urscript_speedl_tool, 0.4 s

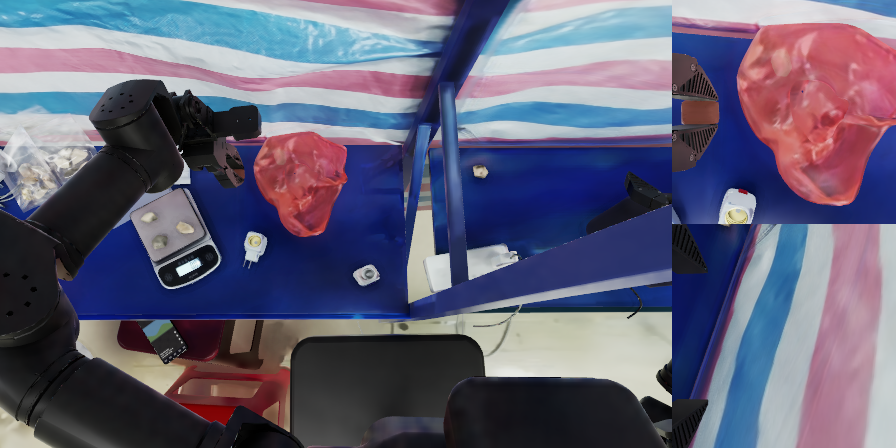R 596 793 311, -32 58 75, 92 2 38, 108. L -205 845 308, 14 99 1, 5 0 -100, 22. Camera 951, 0 97 23, 100 0 0

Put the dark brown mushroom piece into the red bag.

speedl(in_tool([0.000, 0.000, 0.000, 0.00, 0.00, 0.00]), a=5) # right
rq_move(0) # right
speedl(in_tool([0.223, -0.071, 0.084, 0.01, 0.00, -0.02]), a=5) # left
rq_move(208) # left
